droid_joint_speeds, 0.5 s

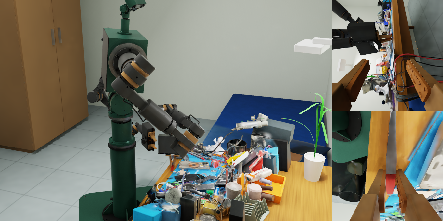R joints 141 -88 -10 99 51 -99 -151, 230 -150 19, -6 -21 -98, 96 -29 0, 9. L joints -64 -85 116 -78 71 -59 51, 187 87 28, 17 -98 -1, -1 0 -100, 41. Base. Head -30 60. Camera -167 -1791 922, 20 92 -34, 98 -22 0

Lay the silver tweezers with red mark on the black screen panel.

[0.14, 0.01, 0.03, 0.15, 0.15, -0.07, 0.08, 0.98, 0.00, 0.00, 0.00, 0.00, 0.00, 0.00, 0.00, 0.44, 0.000, 0.000, 0.000, 0.00, 0.00]
